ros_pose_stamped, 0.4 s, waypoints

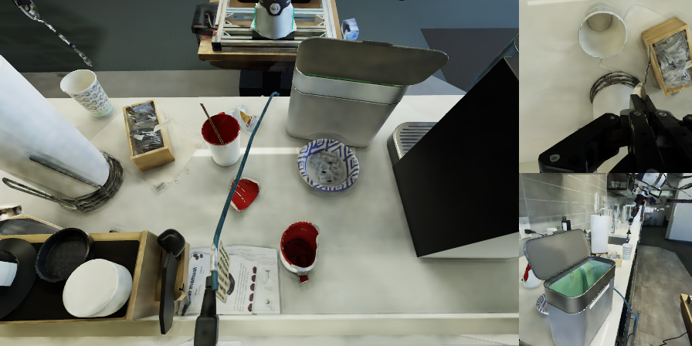R 507 -480 308, 30 9 -95, 1 100 10, 6. Camera 982 5 557, -46 -3 -89, -6 100 0
pose: {position: {x: 0.5072, y: -0.4797, z: 0.3083}, orientation: {x: 0.014, y: 0.988, z: 0.047, w: 0.149}}
gripper: {position: 0.0058}

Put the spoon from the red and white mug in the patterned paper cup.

pose: {position: {x: 0.5138, y: -0.5385, z: 0.2898}, orientation: {x: 0.085, y: 0.986, z: 0.056, w: 0.134}}
gripper: {position: 0.0000}
